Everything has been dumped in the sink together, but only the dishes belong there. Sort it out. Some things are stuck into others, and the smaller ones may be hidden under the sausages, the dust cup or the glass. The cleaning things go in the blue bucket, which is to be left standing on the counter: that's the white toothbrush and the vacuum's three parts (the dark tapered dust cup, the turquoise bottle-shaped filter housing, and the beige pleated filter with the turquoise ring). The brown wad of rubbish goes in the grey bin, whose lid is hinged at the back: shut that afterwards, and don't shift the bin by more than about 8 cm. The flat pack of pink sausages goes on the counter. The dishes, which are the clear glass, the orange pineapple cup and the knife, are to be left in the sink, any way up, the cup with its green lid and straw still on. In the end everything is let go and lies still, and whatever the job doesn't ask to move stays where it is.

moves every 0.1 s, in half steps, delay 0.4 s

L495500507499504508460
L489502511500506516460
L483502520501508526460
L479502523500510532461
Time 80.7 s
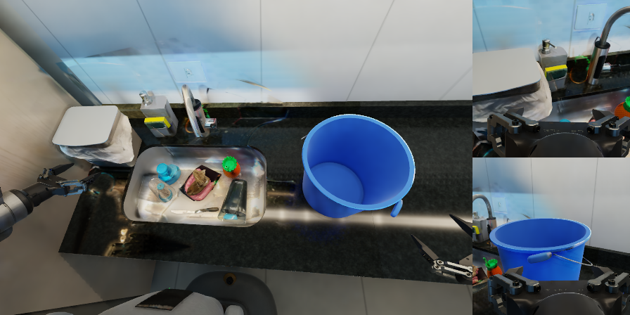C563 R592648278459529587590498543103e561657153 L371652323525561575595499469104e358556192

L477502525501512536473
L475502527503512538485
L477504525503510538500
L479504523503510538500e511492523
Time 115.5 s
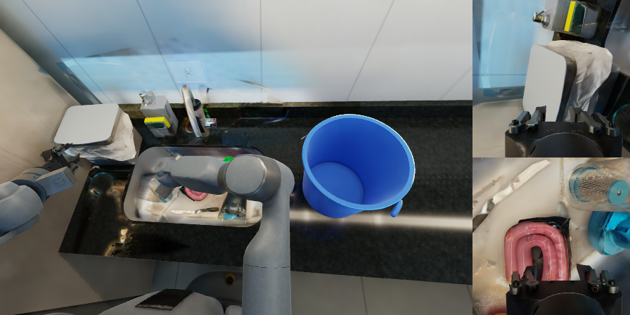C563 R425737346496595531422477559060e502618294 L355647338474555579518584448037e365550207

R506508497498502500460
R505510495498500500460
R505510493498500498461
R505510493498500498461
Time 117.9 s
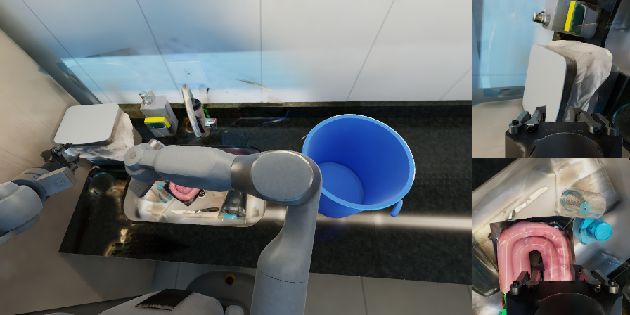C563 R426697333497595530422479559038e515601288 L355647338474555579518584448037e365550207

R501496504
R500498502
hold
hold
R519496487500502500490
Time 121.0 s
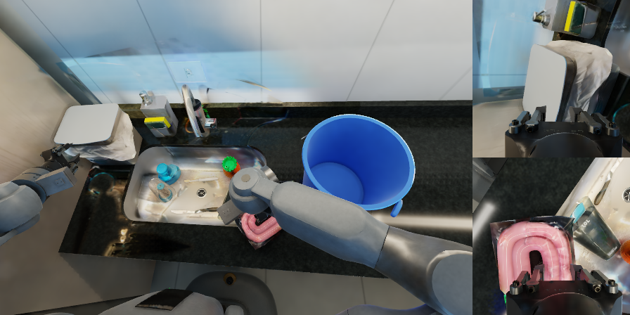C563 R496698297504600509446495584038e568595244 L355647338474555579518584448037e365550207

R528526480e506496481
R520522485
R515524488
R512524486
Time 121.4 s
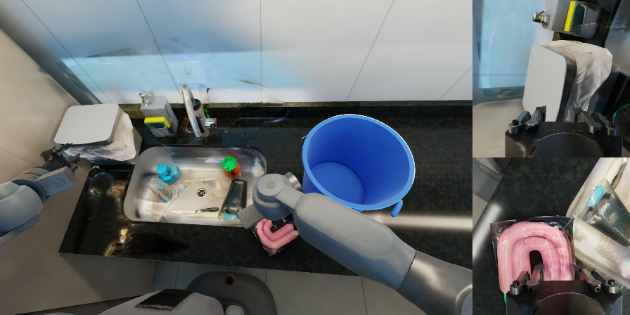C563 R509702292505600506451497587038e574599234 L355647338474555579518584448037e365550207

R510522487
R507518489
R505514489e498494500
R505514489
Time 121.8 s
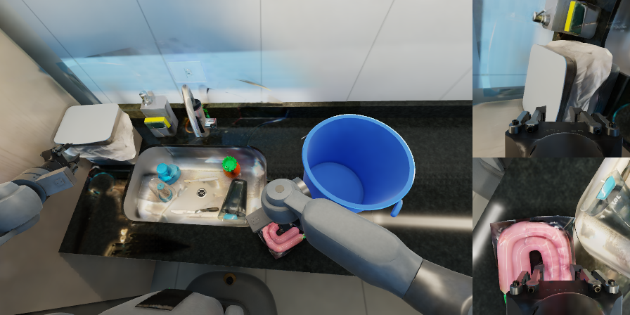C563 R513707291505600505451498587038e575600231 L355647338474555579518584448037e365550207

R505514489
R505516489
R505516489
R502514488496502501514
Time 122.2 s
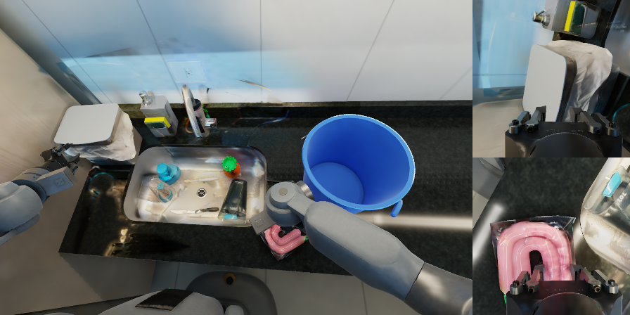C563 R514709290504600505451498587038e576601230 L355647338474555579518584448037e365550207

R502512486496502499513
R502512486496502499511
R502512488
R502510488
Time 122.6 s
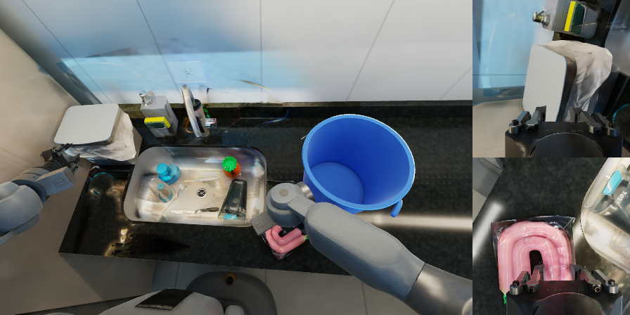C563 R515710291505600506451497587038e576601229 L355647338474555579518584448037e365550207

R502508488
R500508488
R501508490
R501508490
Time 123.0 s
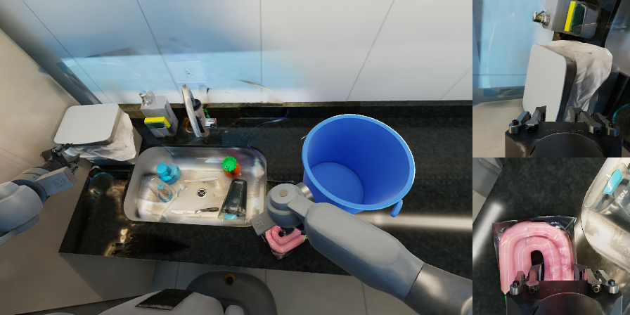C563 R515711290505600506452497588049e576601230 L355647338474555579518584448037e365550207

R503508490
R503508490
R501508490
R501508490
R501508490
R501508490
R501508490
R501508490
R501508490
R501506490
R501506490
R501484492
R501462494
R489444508498500502474
R478438519503502504474
R461460527504506503482
R443484530503508506495e469462542
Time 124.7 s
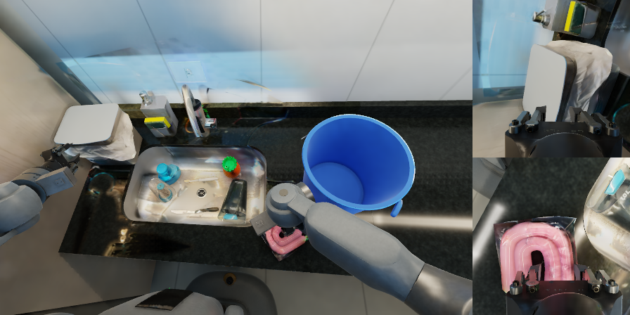C563 R515709289505600504452499588050e576600229 L355647338474555579518584448037e365550207

R437498528501508508500e465464553
R439500530503510508500
R439506530503510506500
R437508530503508506500
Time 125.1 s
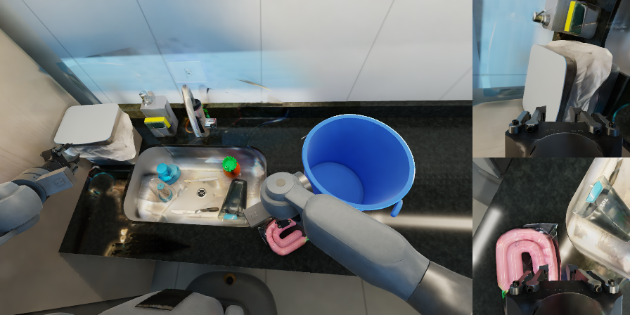C563 R509699293502600506455496589026e574596231 L355647338474555579518584448037e365550207

R438510532501508508500
R438512532501508508500e459484554
R440516534503510508500e452480553
R444520534503510506500
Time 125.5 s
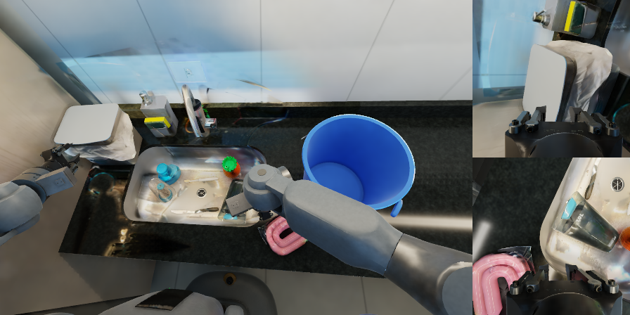C563 R496699300497600508461491592025e567591241 L355647338474555579518584448037e365550207

R446524533501508506500
R442524536501508506500
R444526536501510506500e446490549
R444530536501508508500e441484546
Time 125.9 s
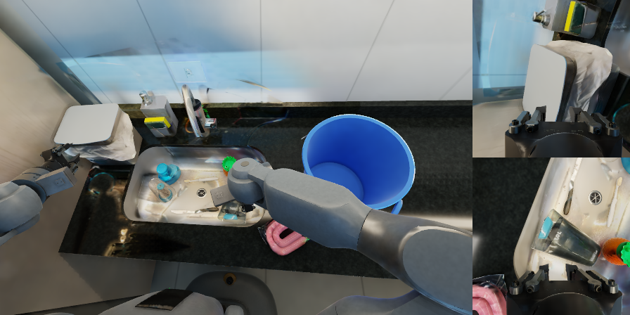C563 R483702307491599511468487594025e559589252 L355647338474555579518584448037e365550207

R452530537501506506500
R452532537501508506500
R448534535501508506500e445504543
R448536535499508506500e437498543
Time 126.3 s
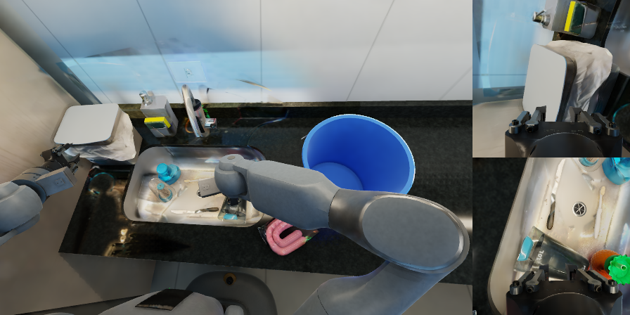C563 R470706315486598513475484596025e551590262 L355647338474555579518584448037e365550207

R454538536501506504500
R456544536501506506500
R454546532501506506500e447518539
R454548532501506504500e438514536
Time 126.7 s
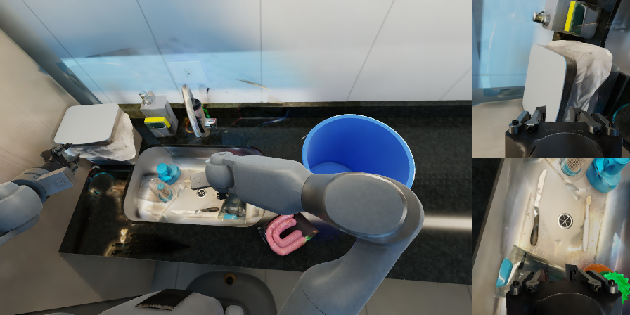C563 R460713322482597515482482597025e541591271 L355647338474555579518584448037e365550207

R462544531500504502500
R478532519
R482528514498502502500
R478526513500502502500
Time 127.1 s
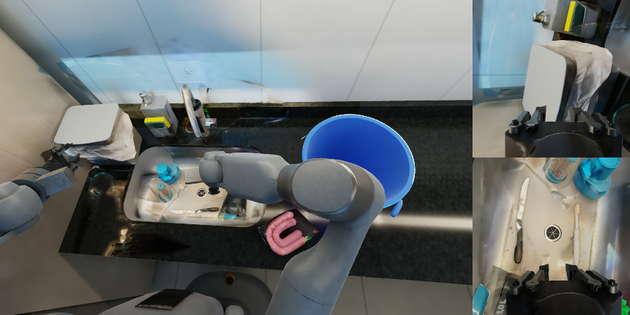C563 R451720329479596517487480597025e533594278 L355647338474555579518584448037e365550207

R477528511e472512516
R481522509498502502500e473508512
R491518507
R495516505
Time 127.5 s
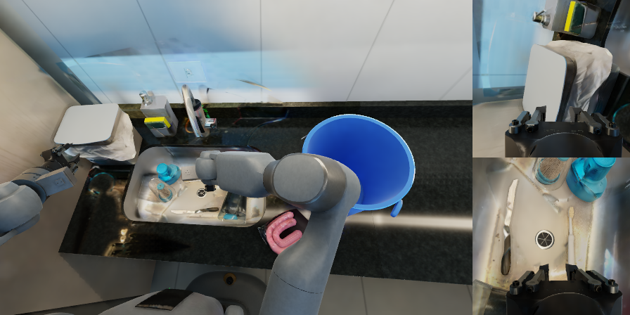C563 R445727335478596518489479597025e525599284 L355647338474555579518584448037e365550207

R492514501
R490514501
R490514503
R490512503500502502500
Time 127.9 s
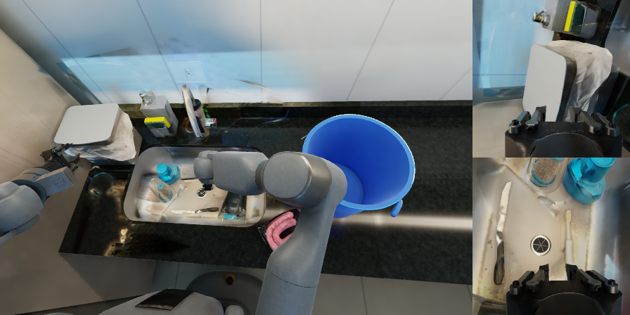C563 R442731337477596518491479597025e521601286 L355647338474555579518584448037e365550207

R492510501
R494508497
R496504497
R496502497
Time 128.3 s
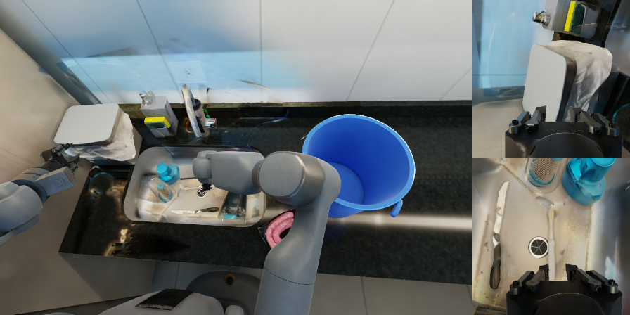C563 R441733339477596518491479597025e520603287 L355647338474555579518584448037e365550207

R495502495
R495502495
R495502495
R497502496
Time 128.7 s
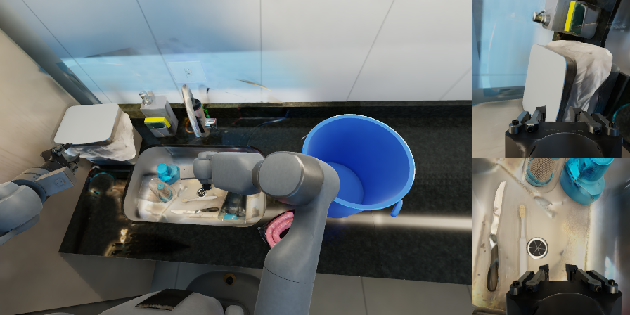C563 R441734339476595519492479597025e520604287 L355647338474555579518584448037e365550207

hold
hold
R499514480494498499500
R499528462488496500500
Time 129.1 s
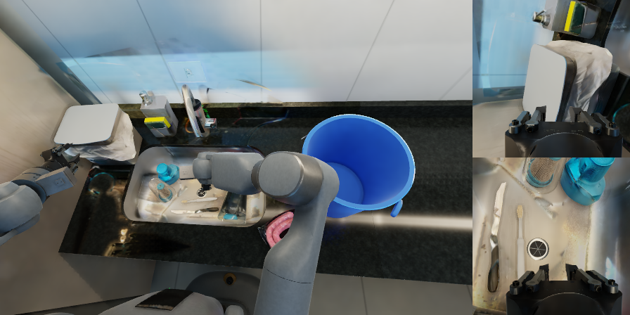C563 R440734339476595519492479597025e519604288 L355647338474555579518584448037e365550207

R499540450482496500500
R503546447482498500500
R499546458486498500500
R498546466488498500500
R496536484494498501500e503538508
R498528498e507536507
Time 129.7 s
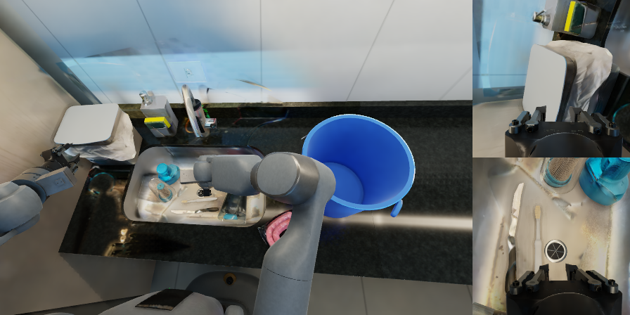C563 R439740330476597509489488599025e519607289 L355647338474555579518584448037e365550207

R498514502
R503508504
R505502505500502498474
R504500503500502498474
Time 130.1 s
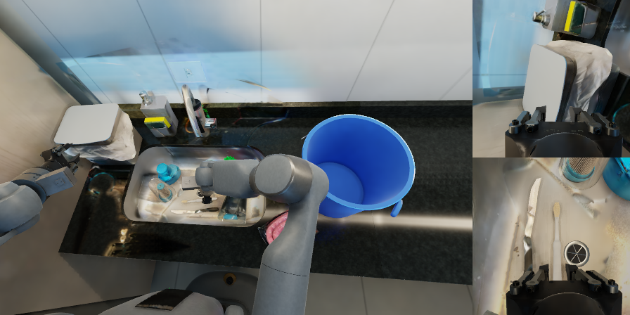C563 R438748324475597502487495599025e518613291 L355647338474555579518584448037e365550207

R502500502500500500484
R500500502502500500489
R502500502502500500489
R502500500500500500489
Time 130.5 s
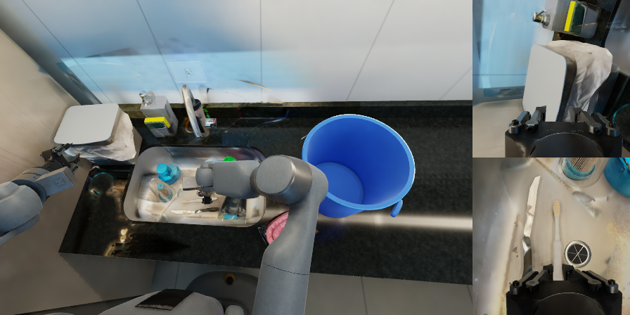C563 R438750324475597502488495599013e518616291 L355647338474555579518584448037e365550207

R502456498
R502412498
R504390497
R510396487
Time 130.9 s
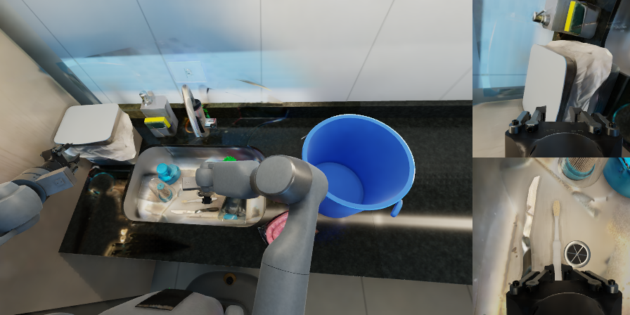C563 R438750325475597502488495599011e518614291 L355647338474555579518584448037e365550207

R523394477
R527388474
R527394476
R523404475e513414442
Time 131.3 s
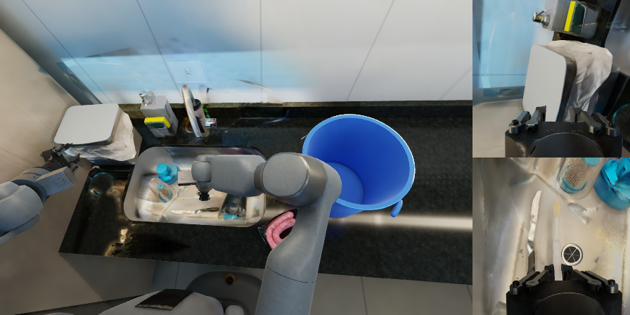C563 R439734323475597502488495599011e522604287 L355647338474555579518584448037e365550207

R516434482e494428454
R513460492
R507486493
R504496499
